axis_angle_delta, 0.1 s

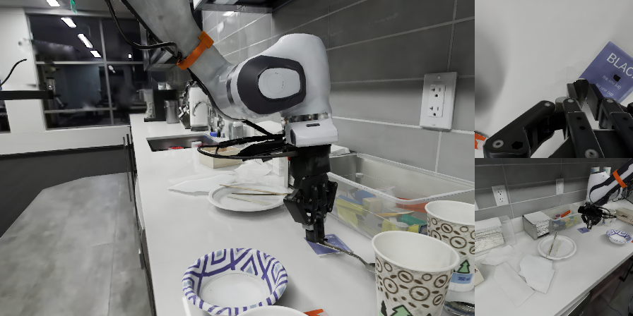R 580 -218 39, 0 -11 -99, 100 2 -1, 19. Camera 142 -521 302, 63 74 -22, 76 -65 -4

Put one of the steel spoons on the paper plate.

position: 0.6 3.7 2.6; rotation: -0.34 -0.15 0.93 3.2; gripper: 0.0
